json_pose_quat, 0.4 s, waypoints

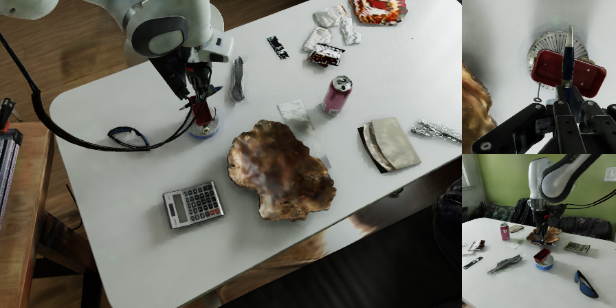R 614 250 142, 1 -5 -100, -48 87 -5, 10. Camera 648 -308 897, 4 45 -89, 100 -8 0
{"arm": {"position": [0.614, 0.250, 0.142], "rotation": [0.000, 0.250, -0.968, 0.024], "gripper": 0.010}}

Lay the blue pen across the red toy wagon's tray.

{"arm": {"position": [0.607, 0.257, 0.148], "rotation": [-0.002, 0.225, -0.974, 0.020], "gripper": 0.000}}
